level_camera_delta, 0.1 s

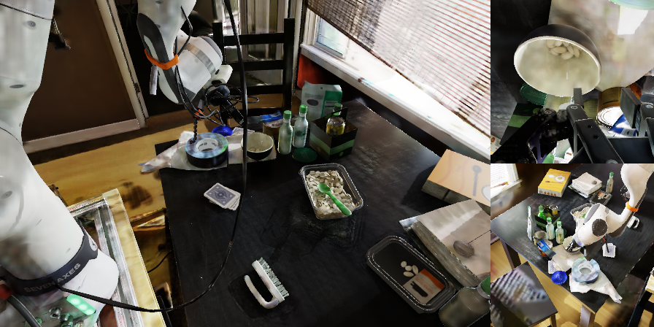R -26 505 803, 54 84 9, -37 15 92, 41. Camera 631, -2 65 76, 100 2 0

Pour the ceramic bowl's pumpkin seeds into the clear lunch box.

R510506509500501496501
